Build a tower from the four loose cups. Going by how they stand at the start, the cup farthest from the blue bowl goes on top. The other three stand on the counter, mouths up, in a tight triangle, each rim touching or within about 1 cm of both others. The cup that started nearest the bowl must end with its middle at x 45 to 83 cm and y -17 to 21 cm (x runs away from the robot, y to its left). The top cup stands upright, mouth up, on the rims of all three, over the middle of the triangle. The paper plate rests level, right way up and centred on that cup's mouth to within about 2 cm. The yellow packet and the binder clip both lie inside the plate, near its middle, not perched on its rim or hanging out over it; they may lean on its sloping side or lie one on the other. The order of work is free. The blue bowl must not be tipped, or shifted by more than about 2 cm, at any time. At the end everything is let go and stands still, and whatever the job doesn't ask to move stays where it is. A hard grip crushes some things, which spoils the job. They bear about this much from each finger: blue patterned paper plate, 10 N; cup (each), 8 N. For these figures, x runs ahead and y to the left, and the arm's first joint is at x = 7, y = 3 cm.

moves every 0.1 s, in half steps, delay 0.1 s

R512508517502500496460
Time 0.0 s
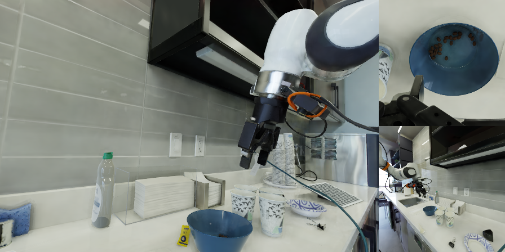C495 R537513365485596521429504429085e646422290

R524518534503498492460
R550536567505498477460
R571550593508496463460
R590556619511494451469
R595554632510492445478
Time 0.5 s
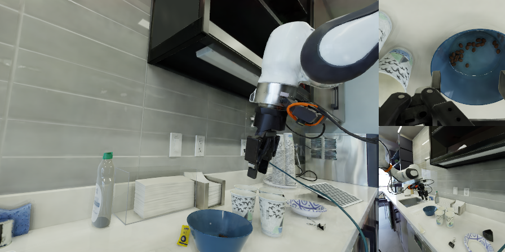C495 R544518373495597525431515429051e643421292

R585550625508492449487
R573550615507492453500
R547548581506494465500
R528542555503496473500
R511524529502498484500
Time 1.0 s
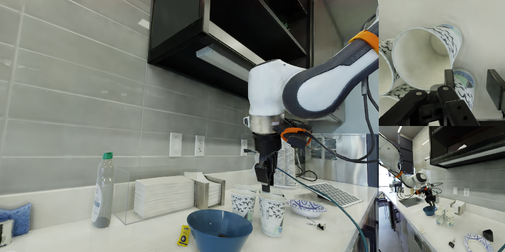C495 R560530393520593531441537428033e633420303

R504506516503500490500
R501494510503502494500
R503488508
R503488508
R505490508
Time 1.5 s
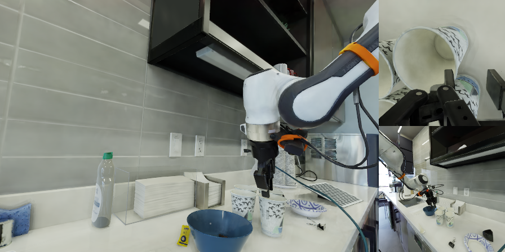C495 R560533395524592531444539427033e630421307

R503492506
R502496504
hold
hold
hold
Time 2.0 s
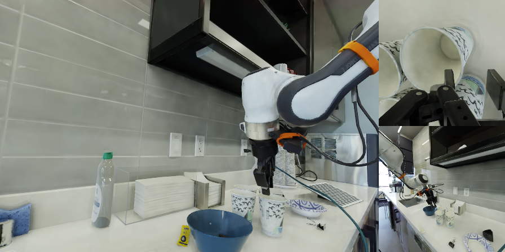C495 R561531396526591532443541429033e630421307

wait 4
R501514506
R503530512
R508546517
R508558521
R508558519
R508554517
R505542511501498506500
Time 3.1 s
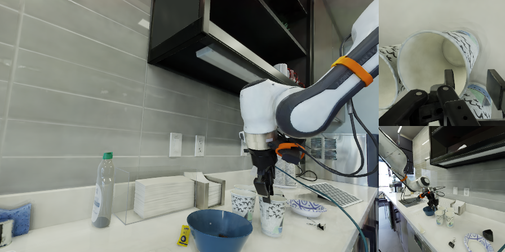C495 R563538399528591532444542429033e627421312

R505532508501498506500
R502520504501498506475
R500512500501498506475
R500508500501498506478
R500506500501498506487
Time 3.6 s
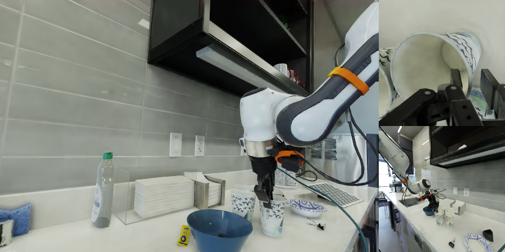C495 R564543400528591531444542429017e626422315

R500506500501498506500
R500506500501498506500
R502506498
R504502496
R502500496
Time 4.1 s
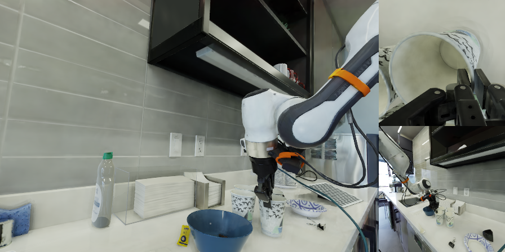C495 R563544401526591531443541429009e626422315

R502496496
R502494496
R502494498
R502494502506500497500
R505496506507500493500
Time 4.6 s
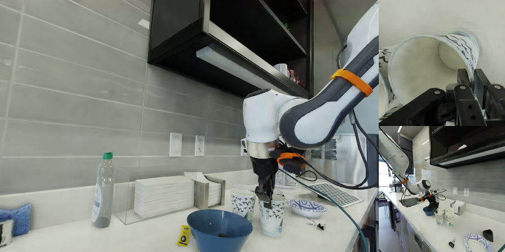C495 R564543400525591532444541428009e626422314

R507500505511500491500
R509502505511502489500
R509500505511504489500
R508496503511504489500
R506488503509504489500
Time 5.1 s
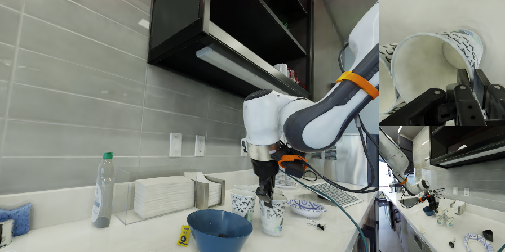C495 R565543402528587539447548431009e626422314

R504484502507504489500
R502468498500506496500
R498452496494506501500
R495444494490506503500
R497442492486504504500
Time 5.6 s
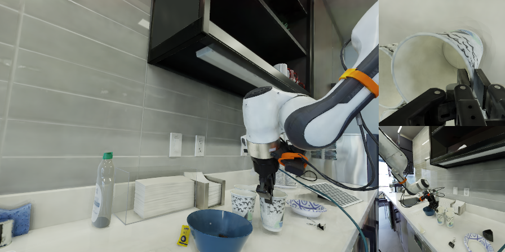C495 R565539402529587541446550432009e627421312

R499458494488502501500
R502476496492502499500
R504490496494502497500
R501498494494502497500
R503500494492502497500
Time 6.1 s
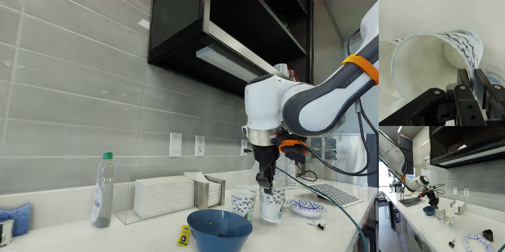C495 R564533402526588539445547431009e630421309

R503500494492502497500
R500500498494502497500
R498498500
R496500502
R494502503
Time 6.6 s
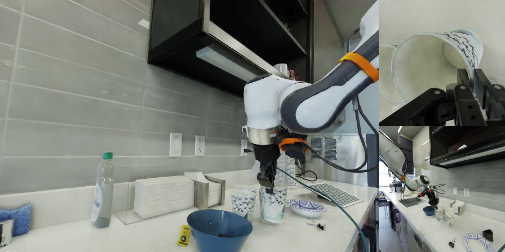C495 R565533401528589536445546430009e629421309

R494504503
R496506500
R496504500
hold
hold
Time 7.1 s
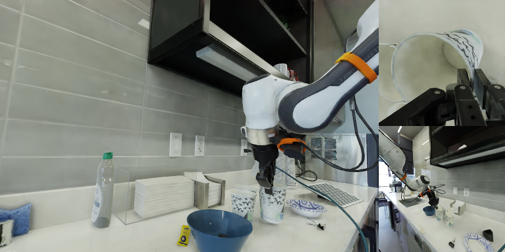C495 R564533401528589535445545430009e629421309

hold
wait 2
R503482490
R502466480
R489436457
R477410440
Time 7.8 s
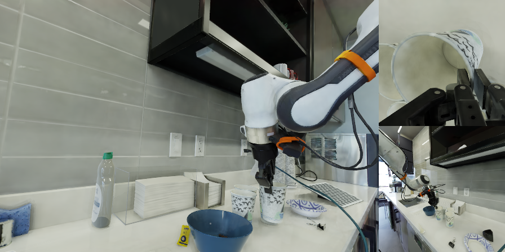C495 R564532400529589535444545430009e629421309

R441402426
R411406421
R379434429500498502500
R361462443
R346490471
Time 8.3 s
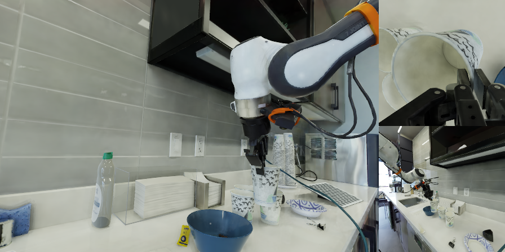C495 R550516386528589536446545429009e629421304

R334512494496504502500
R346524545
R359530592
R401532638500504500500
R436532662
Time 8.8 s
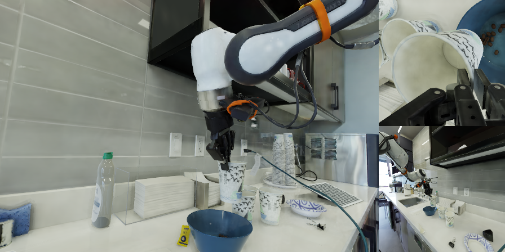C495 R524515387526590534445543428009e616425318

R472536676500504500500
R496538678
R514556663
R522576646
R524594606504496502500
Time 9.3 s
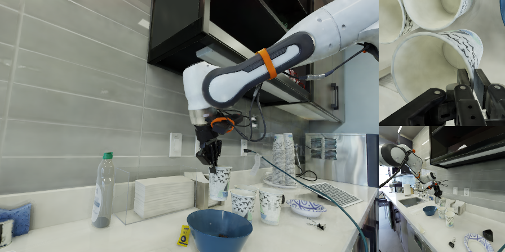C495 R523523416527591531442541429009e606434335

R526600572504494504500
R521584540506494501500
R518566518506494501500
R513544507508494501500
R510532503508496503500
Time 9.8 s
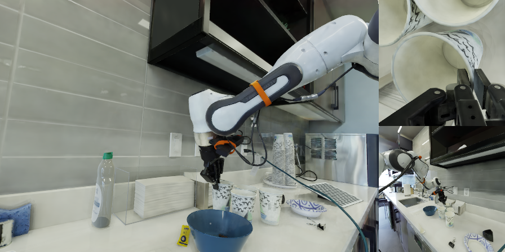C495 R527539426527592529443540428009e604439343

R507520505508496503500
R507512507508498503500
R507506509508498501500
R505504509508498501500
R505504509508498501500
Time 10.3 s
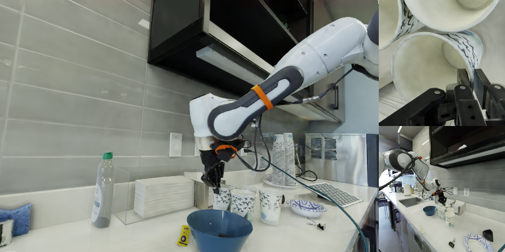C495 R528542426526592529443539428009e604439343

R505504509508498501500
R505504508508498501500
R504502502506500501500
R504498498
R502494496
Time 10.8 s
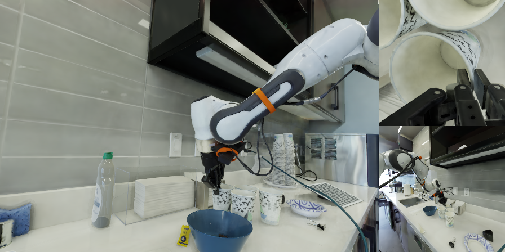C495 R528544427526591532443541429009e604439343

R502492496
R500494498
hold
hold
hold
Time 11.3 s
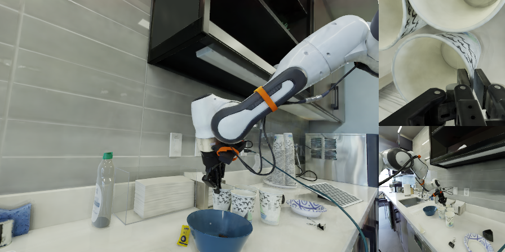C495 R528542427526591534443542429009e605438342

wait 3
R498502500498500500519
R498502500498500500519
R493484493498500500517
R488466487498500500508
R490438479494502505500
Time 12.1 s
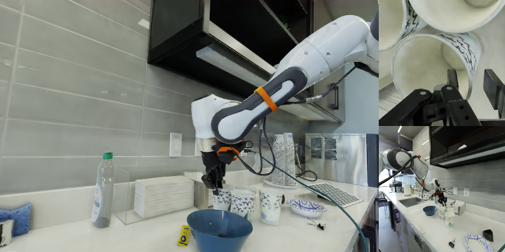C495 R528542427525591534443542429028e605438341

R495414470491504507500
R549416472481508512523
R600428475474510517523
R649458483472512519520
R678482488474510519512
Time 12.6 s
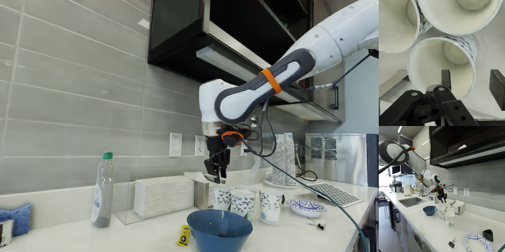C495 R533530425520595526436532430043e611433336

R682502486478508519500
R679512480480506518500
R674514476484504516500
R670514475486504516500
R666514475488502515500
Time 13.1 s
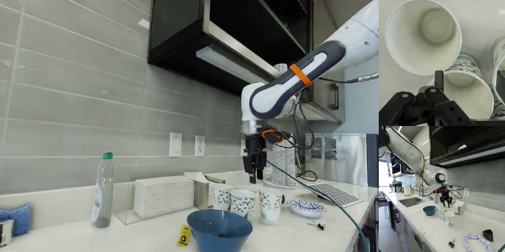C495 R567531425511599511428516432051e625425327

R664516475490502515500
R661520478491500513500
R659522480493500513500
R651536481493500513500
R645550484495500511500
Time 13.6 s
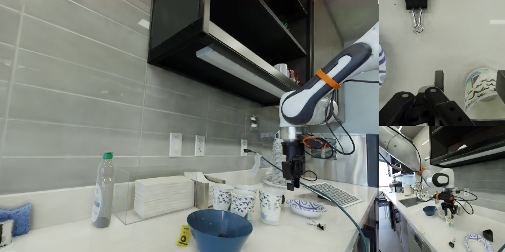C495 R600536423505600503424506435051e633422319

R615568487497498508500
R585580490497498508500
R544574495499496506500
R516564502499496506500
R501540506500496504500
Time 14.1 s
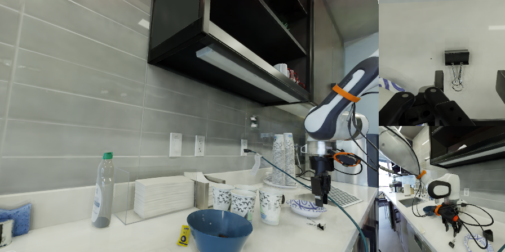C495 R621548421502600500423501436051e636422319

R495520509500496504500
R495506511
R495500511
R495500511
R495500511
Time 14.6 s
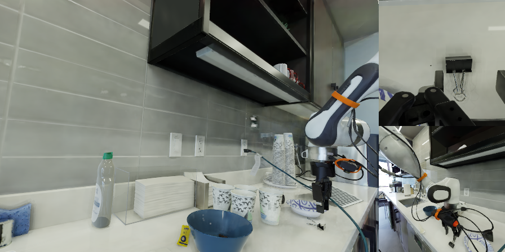C495 R621552420501600500423501436051e636422322

R497500508
R497500508
R497502506
R497502506
R496502504
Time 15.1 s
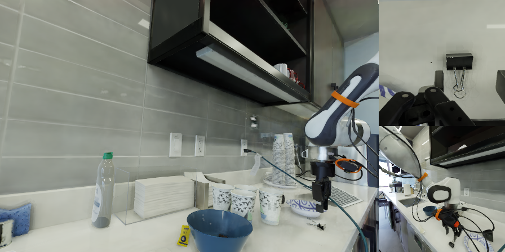C495 R621552421500600500424500435051e636422322

hold
hold
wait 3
R502518500500496500500
R504540500500492500500
R506552501500490500500
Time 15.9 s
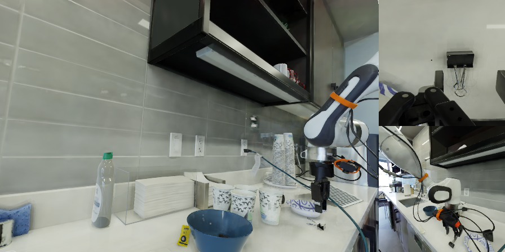C495 R620553422500600500425500434051e636423324

R508558499500488500500
R506556497500492500500
R504552496
R503540494
R503532494
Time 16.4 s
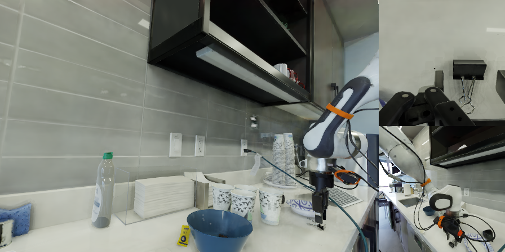C495 R621562423500600500428500431051e635425330

R503520494
R501512494
R501506494500498500492
R501504492500498500492
R501502494500500500493
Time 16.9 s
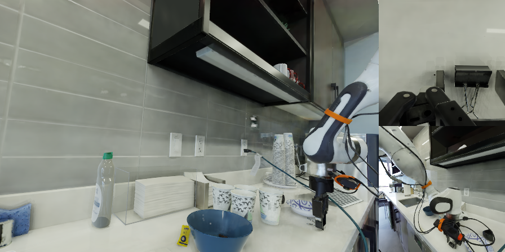C495 R621566423500600500428500430046e634426333

R501502494
R501502494
R501502494
R501502494
R501502494
R502500496
hold
R502498498502500500460
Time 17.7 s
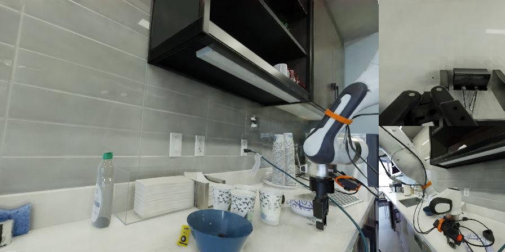C495 R621567422500600499428500430042e634426333

R502496498502500500460
R502496498500500500461
R502496498500500500469
R500496498500500500469
R500496498500498500469
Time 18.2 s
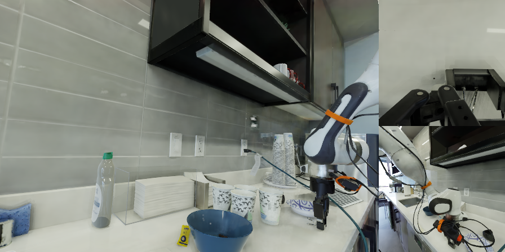C495 R621567422500600500428500430032e634426333

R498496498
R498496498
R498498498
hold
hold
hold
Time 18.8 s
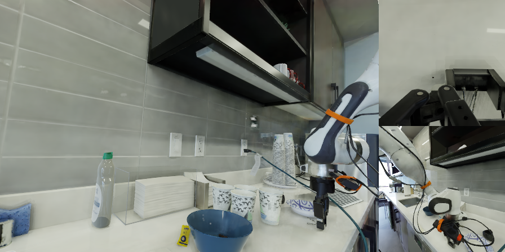C495 R621566422500600500429500430032e635425332

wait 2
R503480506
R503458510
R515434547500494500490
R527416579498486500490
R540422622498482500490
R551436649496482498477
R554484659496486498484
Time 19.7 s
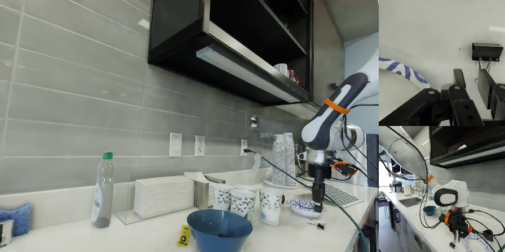C495 R625553432499600503434502425013e636425331

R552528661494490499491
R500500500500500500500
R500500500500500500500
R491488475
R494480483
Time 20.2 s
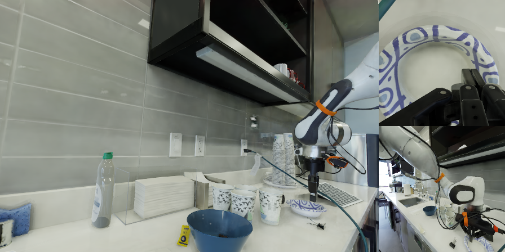C495 R630550447500600503437502422001e636429340

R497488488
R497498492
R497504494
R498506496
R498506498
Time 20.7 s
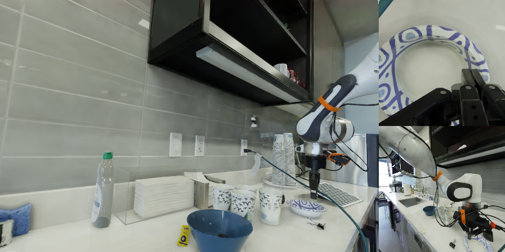C495 R630548445499600504438503422001e636427337

hold
R502502504
R504502504
R504502504
R504502504
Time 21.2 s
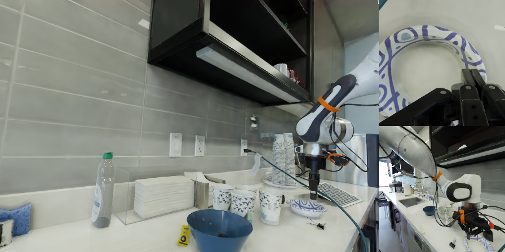C495 R629548445499600503437502422001e636427337

R502500504
R502500504
R502502504
R494502485500504498540
R488502463498510498540
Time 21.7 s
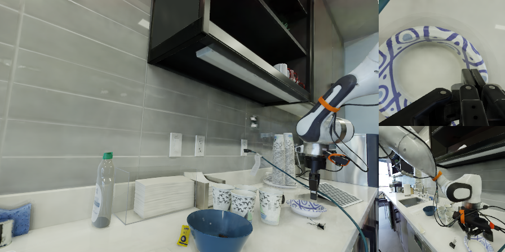C495 R630548445499600504436502423002e636427337

R474494426496512498540
R464482395496514500539
R458480378498512500530
R457484372500510500522
R469500399500506500513
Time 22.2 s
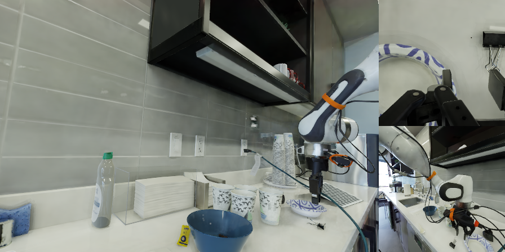C495 R624549433500600501431500428041e636425330

R482516430502504500505
R494516460
R498510480
R499502490
R498496496
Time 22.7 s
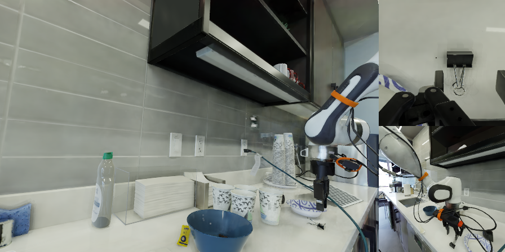C495 R621551422500600501429501430051e636422322

R498494496
R498494496
R498494496
R498496496
R502498496
R502500498
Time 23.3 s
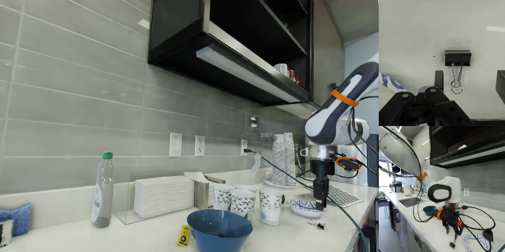C495 R621551422500600501429501430051e636422322

hold
hold
hold
hold
R501524506
R503548508
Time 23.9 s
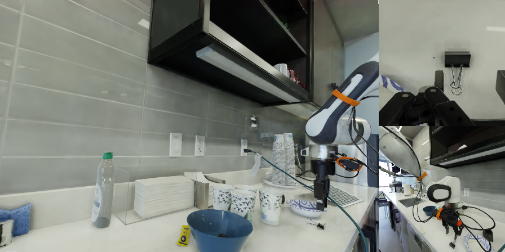C495 R621551422500600501429501430051e636422322

R503560508
R503568508
R501564508
R501558508
R499548508
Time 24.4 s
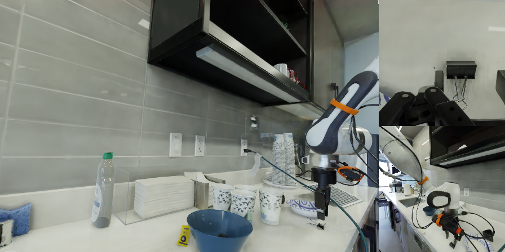C495 R622559422500600502429501430051e636423326

R499538508
R499528508
R499522508
R499516508498498500492
R499512508498498500492
